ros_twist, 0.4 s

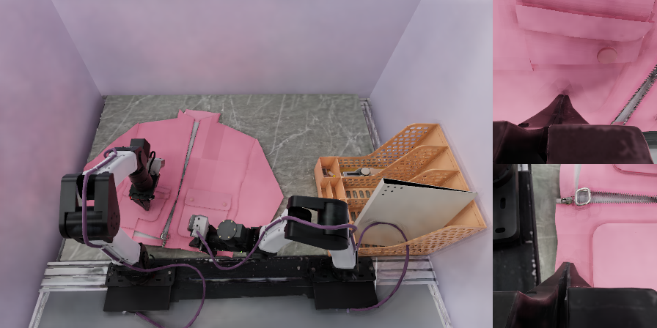R 84 156 41, 15 93 -35, 99 -16 0, 0. L 216 314 37, -1 1 -100, -14 -99 -1, 0. Camera -183 16 968, 51 -3 -86, -2 -100 2

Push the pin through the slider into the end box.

right_twist: {linear: {x: 0.000, y: 0.000, z: 0.000}, angular: {x: 0.00, y: 0.00, z: 0.00}}
right_gripper: {position: 0.000}
left_twist: {linear: {x: -0.008, y: -0.001, z: -0.010}, angular: {x: 0.00, y: 0.00, z: 0.00}}
left_gripper: {position: 0.000}
